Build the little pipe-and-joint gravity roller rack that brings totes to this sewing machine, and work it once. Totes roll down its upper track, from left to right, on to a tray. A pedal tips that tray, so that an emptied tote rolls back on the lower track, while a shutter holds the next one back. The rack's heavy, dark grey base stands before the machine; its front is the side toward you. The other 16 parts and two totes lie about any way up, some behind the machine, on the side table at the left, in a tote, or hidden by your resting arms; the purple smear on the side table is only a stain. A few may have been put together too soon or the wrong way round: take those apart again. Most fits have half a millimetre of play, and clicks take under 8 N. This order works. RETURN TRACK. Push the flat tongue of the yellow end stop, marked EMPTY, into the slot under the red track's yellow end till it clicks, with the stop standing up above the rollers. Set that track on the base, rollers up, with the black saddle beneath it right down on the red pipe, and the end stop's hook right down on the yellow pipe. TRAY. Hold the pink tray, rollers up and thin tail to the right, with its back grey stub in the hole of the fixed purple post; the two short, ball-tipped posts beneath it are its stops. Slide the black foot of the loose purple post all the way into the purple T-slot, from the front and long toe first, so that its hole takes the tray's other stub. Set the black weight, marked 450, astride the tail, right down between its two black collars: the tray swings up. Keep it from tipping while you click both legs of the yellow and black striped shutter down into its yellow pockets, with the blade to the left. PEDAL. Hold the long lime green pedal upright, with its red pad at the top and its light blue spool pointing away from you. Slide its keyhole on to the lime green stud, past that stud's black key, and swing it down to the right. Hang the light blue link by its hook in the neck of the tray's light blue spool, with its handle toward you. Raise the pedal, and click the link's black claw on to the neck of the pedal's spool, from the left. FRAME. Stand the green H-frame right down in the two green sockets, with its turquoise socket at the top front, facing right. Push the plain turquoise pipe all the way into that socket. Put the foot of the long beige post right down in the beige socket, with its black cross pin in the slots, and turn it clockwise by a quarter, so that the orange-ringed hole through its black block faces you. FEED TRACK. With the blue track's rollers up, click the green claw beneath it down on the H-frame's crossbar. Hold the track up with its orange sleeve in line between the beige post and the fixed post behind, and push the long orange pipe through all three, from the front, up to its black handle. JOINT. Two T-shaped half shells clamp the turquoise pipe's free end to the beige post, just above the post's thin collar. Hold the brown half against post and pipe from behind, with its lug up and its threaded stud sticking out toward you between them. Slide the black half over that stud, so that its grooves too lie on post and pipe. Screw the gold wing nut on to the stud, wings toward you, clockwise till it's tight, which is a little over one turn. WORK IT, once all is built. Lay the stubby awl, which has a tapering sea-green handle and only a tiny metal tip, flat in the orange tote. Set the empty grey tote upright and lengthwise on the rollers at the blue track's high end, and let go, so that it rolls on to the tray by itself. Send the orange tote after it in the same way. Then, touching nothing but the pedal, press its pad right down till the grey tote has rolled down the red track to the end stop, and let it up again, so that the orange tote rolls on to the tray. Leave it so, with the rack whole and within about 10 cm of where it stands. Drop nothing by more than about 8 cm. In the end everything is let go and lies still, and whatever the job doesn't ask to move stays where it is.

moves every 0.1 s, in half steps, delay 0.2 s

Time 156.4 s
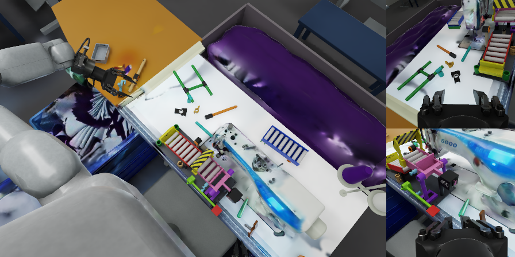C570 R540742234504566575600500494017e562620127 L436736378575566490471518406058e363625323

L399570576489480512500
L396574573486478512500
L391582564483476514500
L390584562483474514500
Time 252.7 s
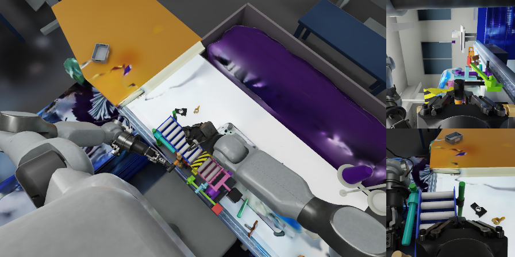C570 R489734336451572548570500572003e581637237 L483748299587498450501600499019e370674309

L511502516
L511500516
L511500516
L506500513
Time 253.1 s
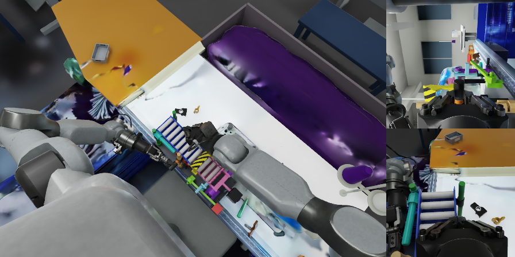C570 R489734336451572548570500572003e581637237 L485748301587499450501600499020e372674311

L503502510e506498510
L502502506e505498509
L501502507
L501500507
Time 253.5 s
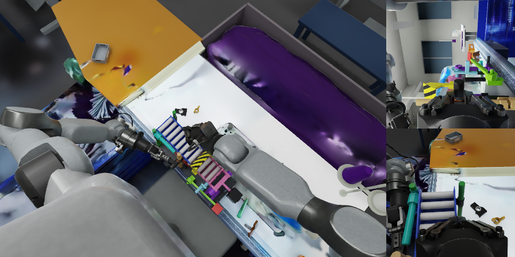C570 R489734336451572548570500572003e581637237 L486748302587499450501600499020e372674312

L501500507
L500502506
L501500504
L501500504
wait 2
L500500503500500500516
L500500503500500500516
L498500501500500500513
L499502496
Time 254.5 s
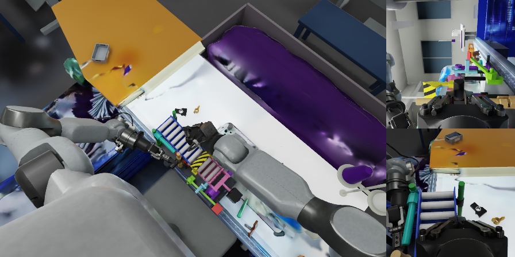C570 R489734336451572548570500572003e581637237 L486748303587499451501600499032e373674312

L499502496
L499500496
L499500496
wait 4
R498502501499498498497
R497506503497498497497
R495508504496500495497
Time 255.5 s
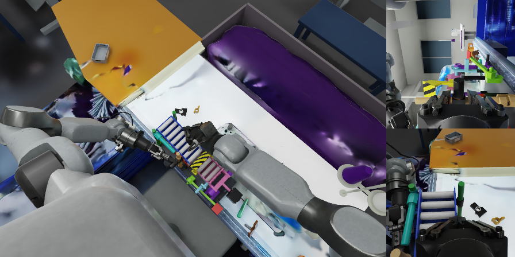C570 R489734336451573547569500572003e580637238 L486748303587499450501600500034e373674312

R495508504
R495508504497500497497
R495510504
R495510504497498497497
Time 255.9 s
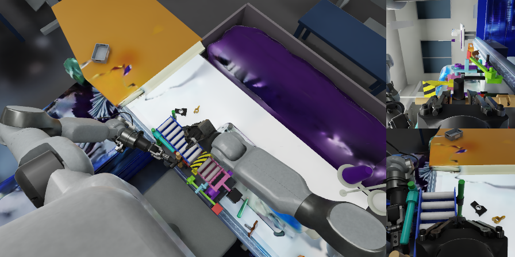C570 R488735337452575546570500572003e579637240 L486748303587499450501600499034e373674312

R495510504496500495497
R497506503
hold
hold
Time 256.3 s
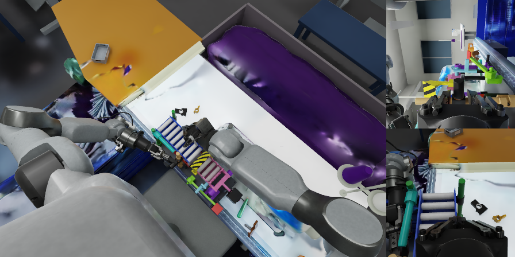C570 R488737337454576545570500572003e578637242 L486748303587499450501600499034e373674312

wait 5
R497502500500498500514
R497502500500498500507
R503506497
R511516491
